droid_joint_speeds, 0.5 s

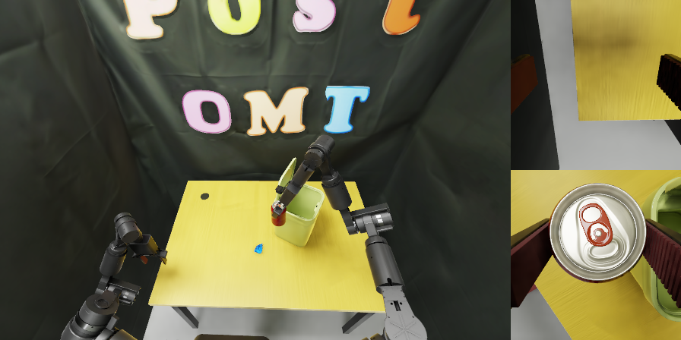R joints -9 64 82 -80 63 130 -2, 492 -122 398, 14 25 -96, 85 -52 -1, 63. L joints 51 72 -96 -112 -48 142 -49, 369 459 127, -2 -2 -100, -1 -100 2, 86. Camera -84 -62 1216, 70 4 -71, 3 -100 -3

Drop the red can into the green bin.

[-0.19, -0.41, 0.21, 0.14, -0.31, -0.21, 0.03, 0.30, 0.00, 0.00, 0.00, 0.00, 0.00, 0.00, 0.00, 0.00]
